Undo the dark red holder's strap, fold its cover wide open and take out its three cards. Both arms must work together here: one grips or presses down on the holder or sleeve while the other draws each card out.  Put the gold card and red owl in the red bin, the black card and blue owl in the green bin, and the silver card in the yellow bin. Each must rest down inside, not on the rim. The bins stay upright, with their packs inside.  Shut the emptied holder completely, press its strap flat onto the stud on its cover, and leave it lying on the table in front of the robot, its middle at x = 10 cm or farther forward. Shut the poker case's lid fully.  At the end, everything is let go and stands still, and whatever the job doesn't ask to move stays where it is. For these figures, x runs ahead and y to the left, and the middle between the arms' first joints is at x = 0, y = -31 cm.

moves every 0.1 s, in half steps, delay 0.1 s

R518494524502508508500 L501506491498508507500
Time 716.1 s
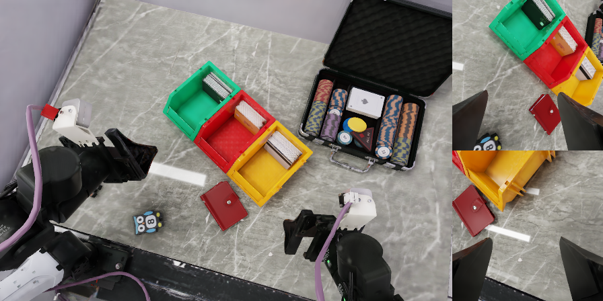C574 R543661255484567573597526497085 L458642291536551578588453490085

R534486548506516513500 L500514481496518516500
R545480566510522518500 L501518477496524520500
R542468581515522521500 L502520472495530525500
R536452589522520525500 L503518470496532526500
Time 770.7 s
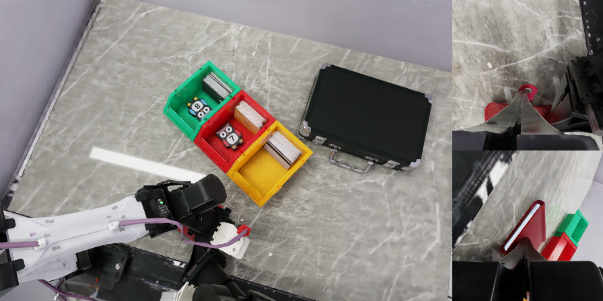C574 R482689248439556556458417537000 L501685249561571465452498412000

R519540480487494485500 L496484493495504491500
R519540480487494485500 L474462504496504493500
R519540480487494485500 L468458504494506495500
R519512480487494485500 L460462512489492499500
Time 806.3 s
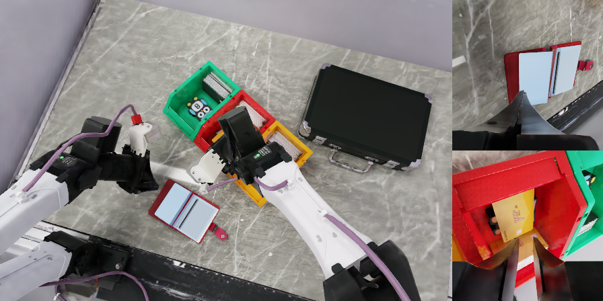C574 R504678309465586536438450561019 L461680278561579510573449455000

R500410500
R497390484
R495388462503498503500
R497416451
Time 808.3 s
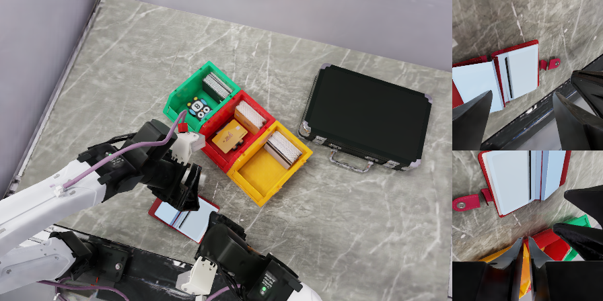C574 R492673256450581530431441543009 L482675268556582491570447452075

R490536434506506506491 L527530479488496508500
R492536448506508505500 L517534486492494507500
R498540473506510505500 L511522495497496503500
R501538496506512505500 L505514494
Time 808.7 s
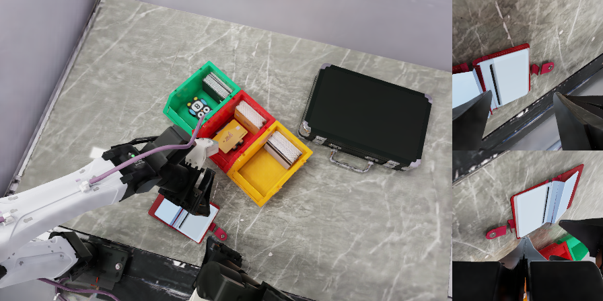C574 R490679243447580529430440539000 L486679265553584486572447455075

R504544507505512503500 L498510494
R504540507504512501500 L498508492
R506536505504510499500 L495508491
R505530503504508499500 L495508491
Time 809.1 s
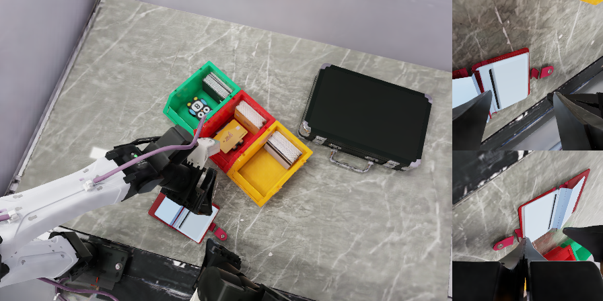C574 R490684243446578531432438540000 L487679266553584487572447455075

R506532505504508499500 L495508491
R509536501501508498500 L493508492
R509536501501508498500 L494508494
R509532501501508498500 L494508494
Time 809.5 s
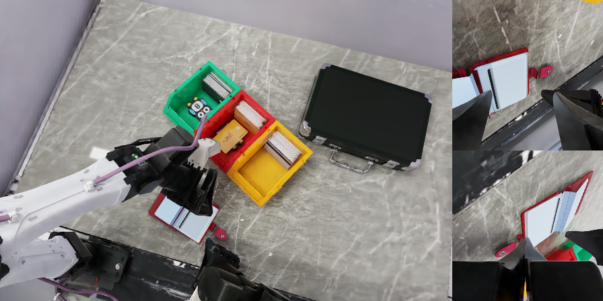C574 R489687243445578531433437539000 L487679265553584487572447455075

R509530501501508498500 L494506495
R511526501501508498500 L497504497
R511522501501508496500
R513518500501508496500
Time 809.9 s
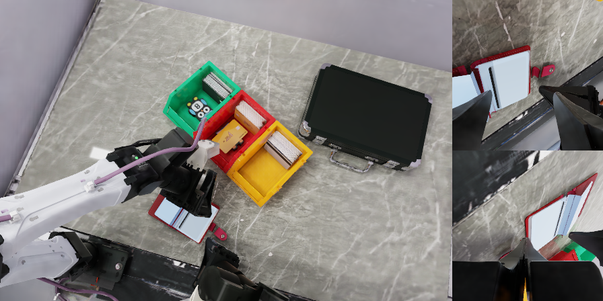C574 R489689243445577532433437539000 L487680265552584486573448456075

R513516500501508496500
R513516500501508496500
R513516500501508496500
R512516498501506496500
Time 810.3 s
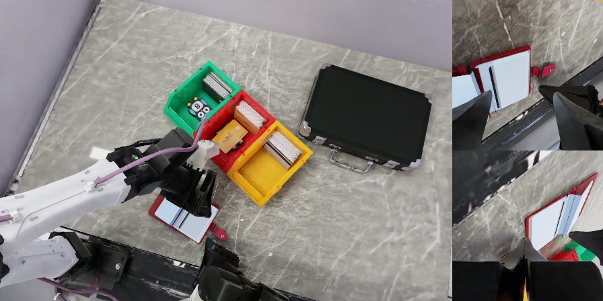C574 R489689243445577532434436540000 L487680265552584486573448456075

R510512499
R504504501
hold
hold
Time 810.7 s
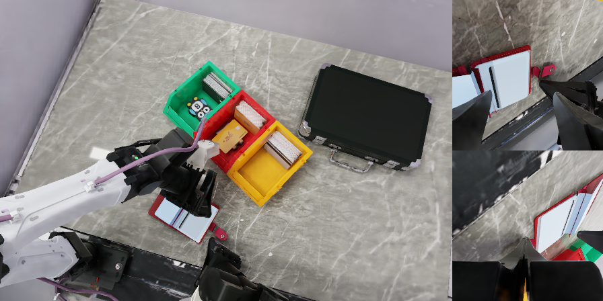C574 R490691243448578534434438541000 L487680265552584486573448456075

hold
hold
R492500502 L506508498
R489498504 L510514497
R485498505 L511518496
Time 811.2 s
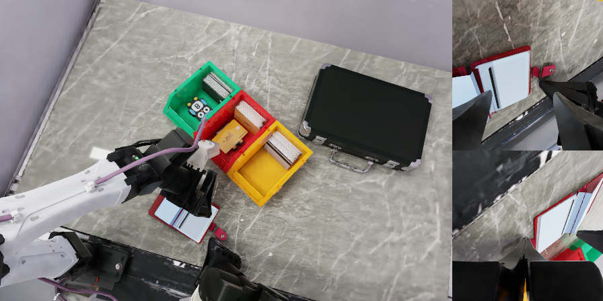C574 R491691243448578534433438541000 L487681265552584486573448456075

R483494505 L510512499
R477488507 L511508503
R473484508 L513508502
R470482511 L513512500
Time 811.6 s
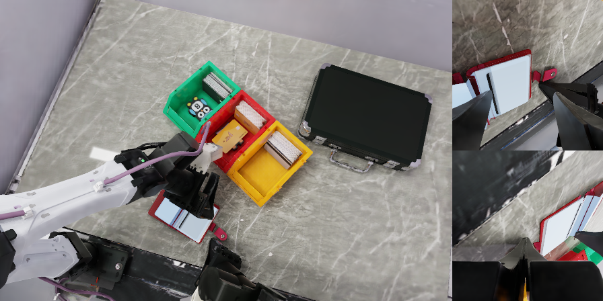C574 R491693243449580533432439542000 L488683264552584486573448456075

R470482511 L512514498
R474482510 L509508501
R478482509 L507502504
R480484508 L506498505
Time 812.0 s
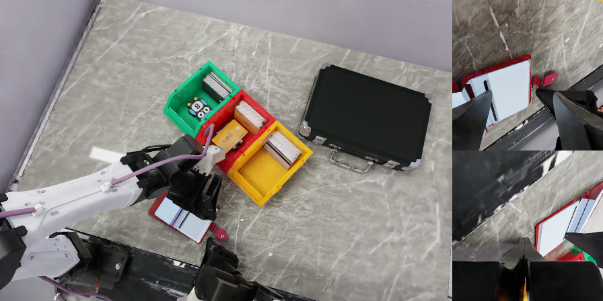C574 R489693243449579533432439541000 L489685263551585485573448456075

R481484508 L503498503
R483486507 L503498503
R493492504
hold
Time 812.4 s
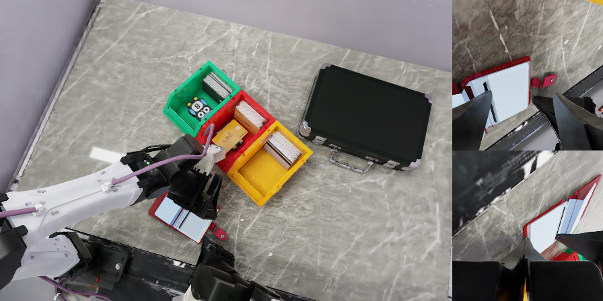C574 R486691245447578534434437541000 L490685264552584486573448456075

R504504499
R504504499
R504504499
hold
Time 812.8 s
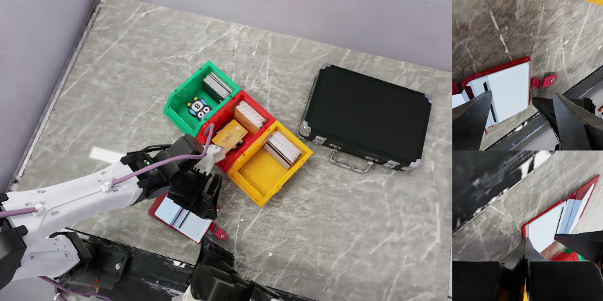C574 R486691245447578534434437541000 L490685264552584486573448456075

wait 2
L500502500
L500506500
L500510500
L499512498
L498510499
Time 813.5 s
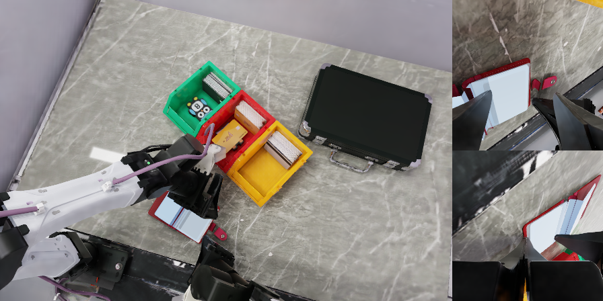C574 R487691245447578534434437541000 L490686264552584486573448456075

L497510497
L495510497
L495510497
L495510497
L495510497
L495508497
L495508497
R495502504 L494508495
R489504505 L494508495
R483502512 L494508495
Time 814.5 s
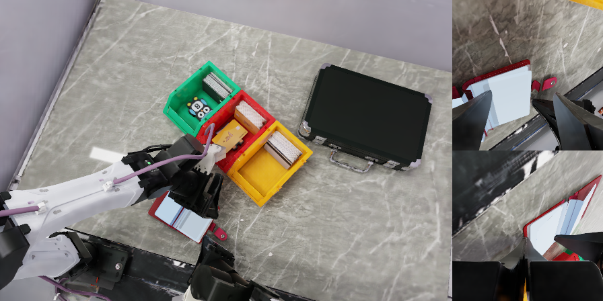C574 R487691245448578533433438541000 L491686264553584487573447456075

R472494517 L495508497
R465486521 L494508495
R461484522 L494508495
R455470524504498507500 L494508495
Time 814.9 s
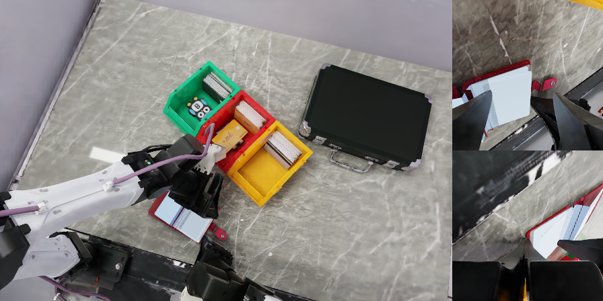C574 R486693245450581532431441542000 L491686264553584487573447456075

R450458528505498509500 L494508495
R445444532506498513500 L494508495
R440432535509498516500 L494508495
R431424542511498524500 L494508494
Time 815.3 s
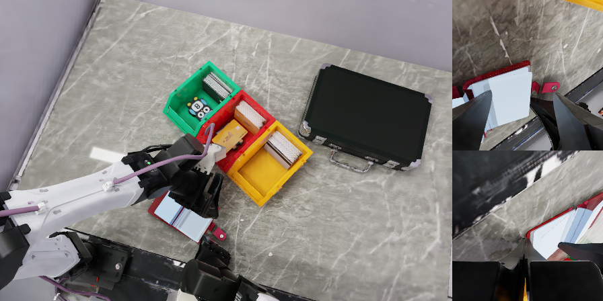C574 R485692245454584531429445544000 L491686264553584487573448456075

R431426542514498525500 L494508494
R449444532512498519500 L496508493
R454450529510498520500 L496508493
R461456524510496518500 L496508493
